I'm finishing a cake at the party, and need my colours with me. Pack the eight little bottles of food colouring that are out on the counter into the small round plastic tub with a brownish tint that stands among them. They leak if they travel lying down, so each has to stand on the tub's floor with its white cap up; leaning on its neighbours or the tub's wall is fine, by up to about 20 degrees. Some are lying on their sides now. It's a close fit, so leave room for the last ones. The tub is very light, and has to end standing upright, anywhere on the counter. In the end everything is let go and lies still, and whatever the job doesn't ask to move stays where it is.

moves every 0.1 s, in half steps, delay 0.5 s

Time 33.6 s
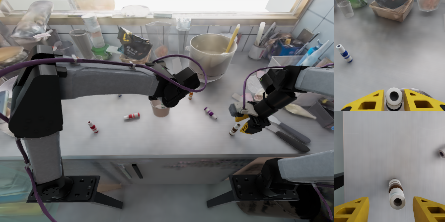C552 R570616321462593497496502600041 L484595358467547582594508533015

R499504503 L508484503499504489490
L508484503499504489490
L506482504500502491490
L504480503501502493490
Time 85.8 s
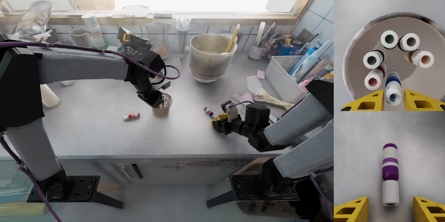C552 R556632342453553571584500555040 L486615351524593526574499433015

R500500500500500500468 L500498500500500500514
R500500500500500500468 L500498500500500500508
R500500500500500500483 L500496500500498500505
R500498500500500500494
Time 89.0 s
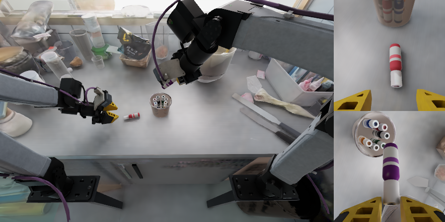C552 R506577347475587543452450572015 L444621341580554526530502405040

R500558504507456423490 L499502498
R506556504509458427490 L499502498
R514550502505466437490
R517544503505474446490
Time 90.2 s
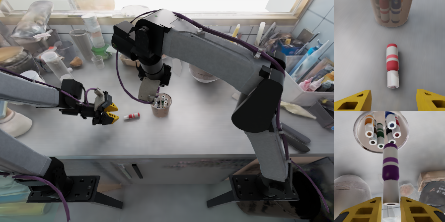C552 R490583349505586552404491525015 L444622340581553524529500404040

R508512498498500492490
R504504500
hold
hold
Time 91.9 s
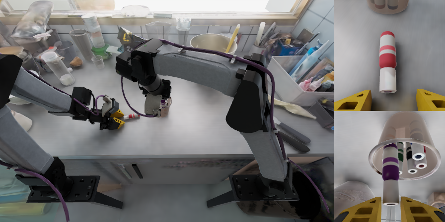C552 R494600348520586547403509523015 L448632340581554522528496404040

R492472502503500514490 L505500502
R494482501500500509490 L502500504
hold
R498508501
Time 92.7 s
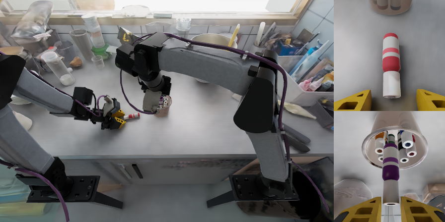C552 R492595349513586550403501523015 L449633341581554524529498404040

R499504503
R498504501
R498506501
R500506500
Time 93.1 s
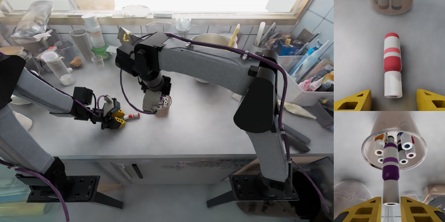C552 R492595349512586549403501523015 L449633341581554524529499404040

R500508500
R500508500
R500508500
R500508500
R502508499
R502504499
hold
R502510499502500499490
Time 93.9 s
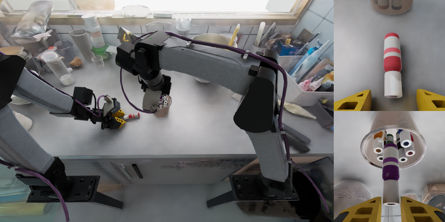C552 R492595349512586549403500523015 L449633341581554524529499404040

R500518500503500501490
R497534499
R495544498504500505490
R488546499506500508490
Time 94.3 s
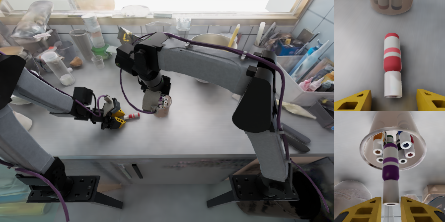C552 R492596349512586549403500523015 L449633341581554524529499404040

R484544499507500510490
R480532501509500514490
R481526502509500514490
R484518503508500512490
R486510503508500512490
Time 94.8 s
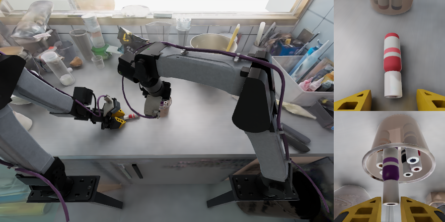C552 R493604348515587547403505523015 L449633341581554524529499404040

R491504500506500508490
R499506494504500503490
R501498493
R499496494
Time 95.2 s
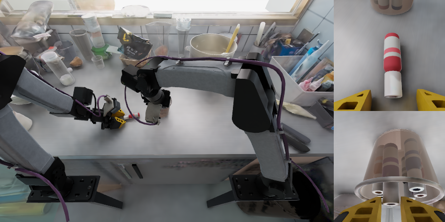C552 R492612349515587548403504523015 L449633341581554524529499404040

R499496494
R497496495
R498496496
R498494496
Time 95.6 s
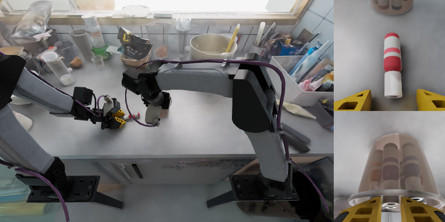C552 R492615349514587548403503523015 L449633341581554524529499404040

R498492496
R499490494
R499490494
R500490496
R501490497
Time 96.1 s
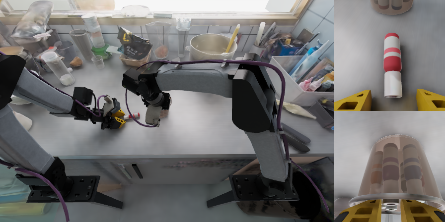C552 R492615349514587548403503523015 L449633341581554524529499404040

R502490499
R500492500
R500492500
R501492502
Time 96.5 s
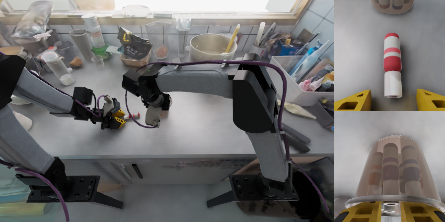C552 R492616348513586549403502523015 L449633341581554524529499404040

R500494500
R500494500
hold
hold
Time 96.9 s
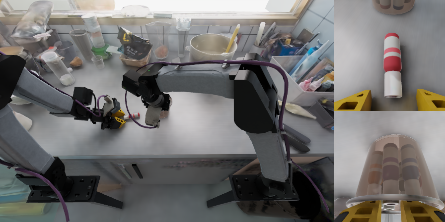C552 R492615348513586549403502523015 L449633341581554524529499404040

hold
R501500502499500498514 L500498500500500500468
R500498500499500498508 L500498500500500500468
R500498500500500500506 L500498500500500500484
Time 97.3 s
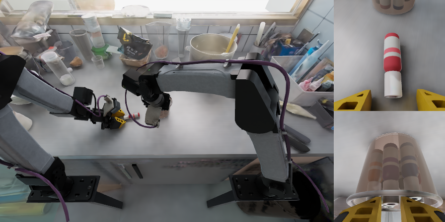C552 R492614348513586550403501523015 L449633341581554524529499404040

L501496502502500499495
R497482504 L501488502502500499494
R497466504 L501478502502500499494
R498434501 L501450502
R502410499 L501424502
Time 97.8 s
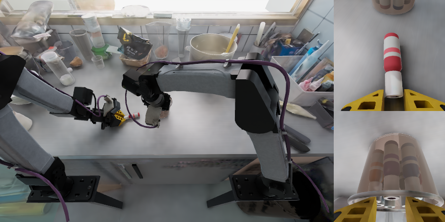C552 R492614348513586549403502523024 L449633341581554524529498404015

R544390494498516496500 L510388506511514517490
R583380488496530495500 L519364511518526536490
R634402479494540492509 L529362510523536551490
R668422474494546492509 L530382494520538559490
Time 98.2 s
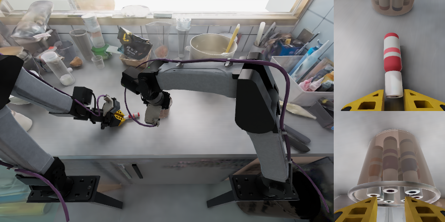C552 R491611348513586550403501523024 L449631341581554524529498404015

R689452477496548491512 L530418483513536567490
R689478477496546491507 L530434483512534570490
R681502479496542491507 L534444492517534572490
R673514480497538490500 L535456503520532573490
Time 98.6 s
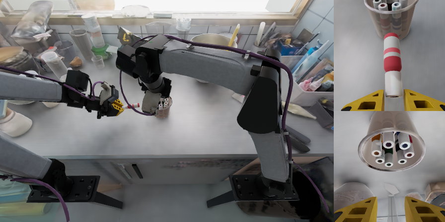C552 R494594348512586550404497529025 L452611344579557523521511403015

R671520481498536492500 L534478510518532574490
R666520484500536496500 L534486515521532574490
R647522491503534496500 L535492521525532575490
R629524495504530498500 L536494523527532574490
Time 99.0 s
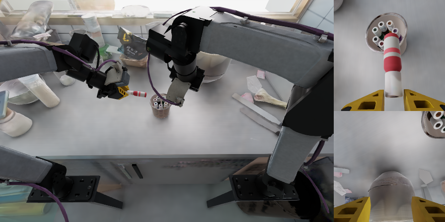C552 R522582344523587544414498550038 L462591344565574518494528404015

R592524502503520496500 L535504525530532575490
R567524505501514497500 L532510529530532575490
R532518511501504497500 L526518530532534575490
R515518513 L523522529532534575490
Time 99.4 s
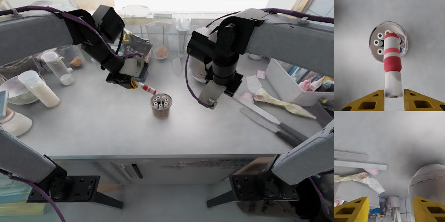C552 R551583338534587536426501568041 L473582344545588517465534413015

R505516511 L516530528534536575490
R504518509 L515532531534536575490
R506518508 L506534530534534570490
R506516508 L502534532534532566490
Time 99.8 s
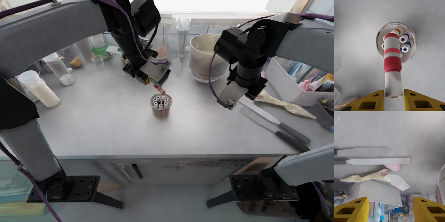C552 R566584337538587532437500577041 L485579346522595524439532428015

R504512509 L493528530529526555490
R502506508 L492522529525520546490
R502506504 L489520528517510534490
R501504502 L490522525513504527490
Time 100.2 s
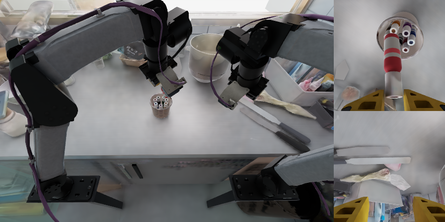C552 R567584337538587532436500577041 L492583347500594535418520446015

R503504501 L493522521509502522490
L494518519509502518490
L494518516508502516490
L494518516507500514490
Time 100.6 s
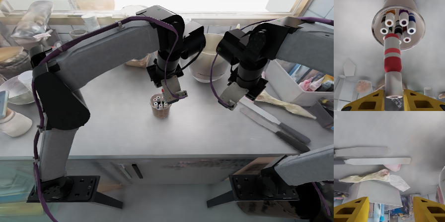C552 R567586338538587532436500577041 L493585348488588546409508460015

L495518513506500513490
L498516510503500510490
L500506504503500505490
hold
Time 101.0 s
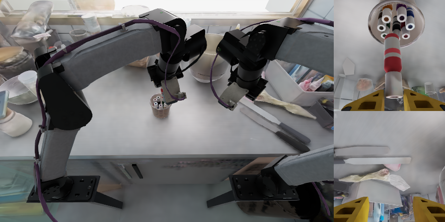C552 R568586338539586532436500577041 L493585349485587548408505461015

L500492500
L500494500
L500494500
L500494500
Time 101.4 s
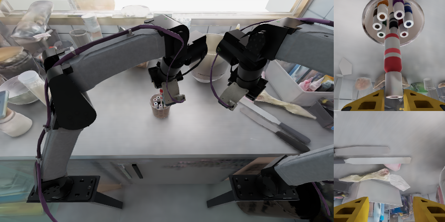C552 R568586338539586532436500577041 L492588351480585549408500461015

L500494500
L500494500
L500494500
L500494500
L500494500
L500496500
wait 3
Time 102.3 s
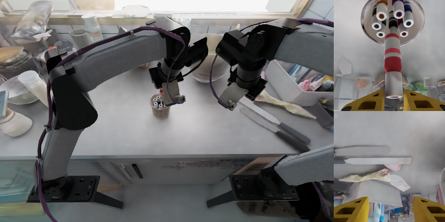C552 R568586338539586532436501577041 L492588351479584550408500462015

hold
L490502512501498502490
L482504527
L485522523
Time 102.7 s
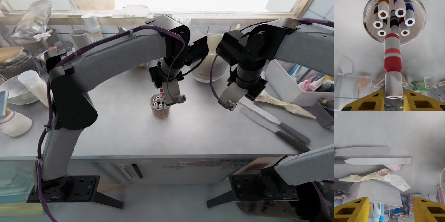C552 R568586338539586532436501577041 L493588351480584550408501462015

L488542521
L495550513
L505534511506502495490
L511504513510502488490
L510486511510502488490
L508486507506500490490
L505486506505500493490
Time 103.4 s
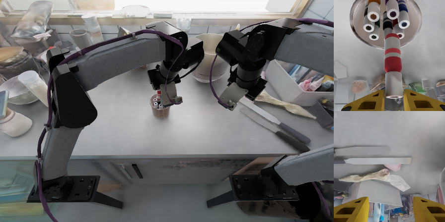C552 R568586338539586532436501577041 L490594353475584547408495461015

L503486505505500493490
L503486505505500493490
L503488505505500493490
L501488502504500494490
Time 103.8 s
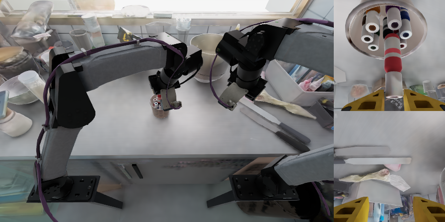C552 R568586338539586532436501577041 L490598353475584548408496461015

L499490503
L499494503
hold
L498504501
